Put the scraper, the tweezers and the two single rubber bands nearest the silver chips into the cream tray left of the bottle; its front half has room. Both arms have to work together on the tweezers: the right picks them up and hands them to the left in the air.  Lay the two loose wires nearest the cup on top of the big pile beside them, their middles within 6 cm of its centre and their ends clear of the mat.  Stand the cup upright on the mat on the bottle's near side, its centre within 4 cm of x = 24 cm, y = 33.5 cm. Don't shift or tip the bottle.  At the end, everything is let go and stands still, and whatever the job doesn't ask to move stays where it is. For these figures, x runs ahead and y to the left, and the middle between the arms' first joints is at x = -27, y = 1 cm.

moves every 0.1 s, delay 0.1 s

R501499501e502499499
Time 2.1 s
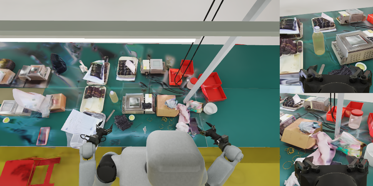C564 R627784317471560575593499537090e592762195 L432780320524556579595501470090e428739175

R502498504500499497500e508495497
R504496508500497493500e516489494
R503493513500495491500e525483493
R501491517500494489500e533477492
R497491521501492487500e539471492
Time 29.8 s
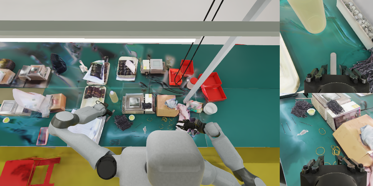C564 R577791320443577530546500589032e645713211 L427828356516595527585501448034e388686293

L500506501500501500500
L500505502e505500507
L500505501
L499506500
L499505500
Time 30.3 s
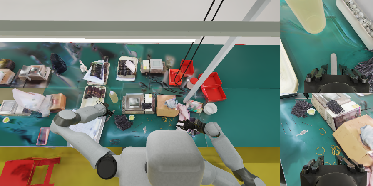C564 R577791320443577530546500589032e645713211 L428831357516595527585501447034e389686296

L499502500
hold
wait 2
L500502500
L500502500
L500500500
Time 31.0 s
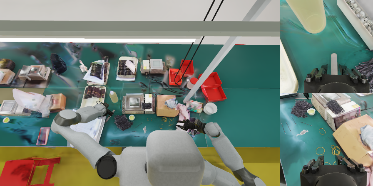C564 R577791320443577530546500589032e645713211 L428832357516595528585501447034e389687296

L500500500
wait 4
L500501498500500500489
L500502497500500500489
L500503497500500500492
L500503497
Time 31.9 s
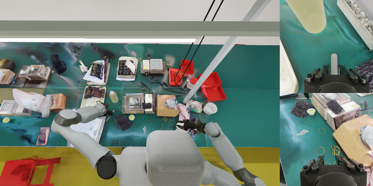C564 R577791320443577530546500589032e645713211 L428832358516595528585501447024e390687296

L500503497499500500476
L500503497499500500477
L500502497500500500484
L500502497500500500484
L504499500499497500484
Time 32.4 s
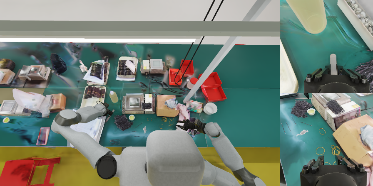C564 R577791320443577530546500589032e645713211 L428832358516595528585501448017e390687297

L508496504499493500490
L512491507500492500490
L512488509501493499490
L509483509501497499490
L505479509
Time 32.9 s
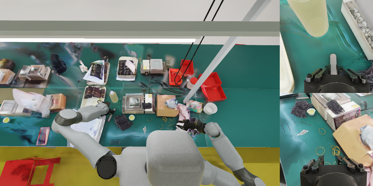C564 R577791320443577530546500589032e645713211 L432828360513595529591500457017e390686297

L504477509
L504478508
L503487505e503489502
L501496503e504494504
hold
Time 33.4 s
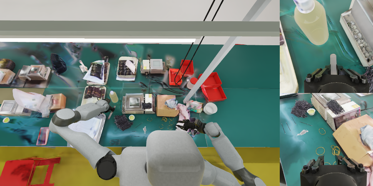C564 R577791320443577530546500589032e645713211 L433820363513595529591500458017e390681295

hold
hold
L494489501
L489478502500501500490
L478462504500503500490
L470453505500505500490e492469475
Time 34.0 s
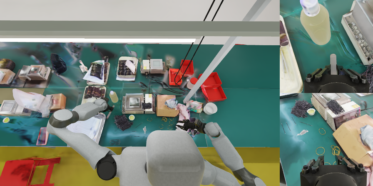C564 R577791320443577530546500589032e645713211 L427809363515595527589499454017e388676291

L456458509501506501490e495470478
L446467509501508501490
L438484515501508501490
L436494525501508501490
L435500531500508502490e513507526
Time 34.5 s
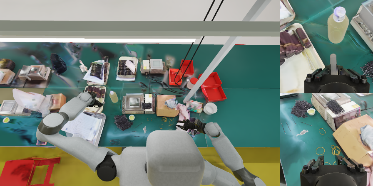C564 R577791320443577530546500589032e645713211 L404799369520595525581499441017e387671287

L436501536501508502490e516515532
L443518534501507502490
L449535530501506502490
L466549518500504502490
L477552511
